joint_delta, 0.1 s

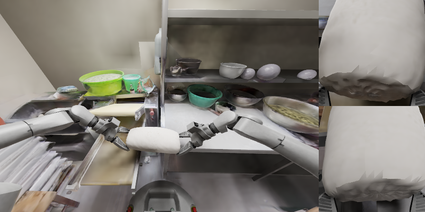R joints -47 -66 -17 -125 22 -34 58, 391 -97 53, 7 66 -75, 99 -11 0, 119. L joints 28 85 42 -104 -35 3 -61, 420 224 55, 5 -65 -76, -100 -6 -2, 120. Base. Camera 56 26 613, 81 0 -59, 0 -100 1

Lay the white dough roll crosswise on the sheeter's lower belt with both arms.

R516512484493493485497497 L503505500516496481493497 B500500500
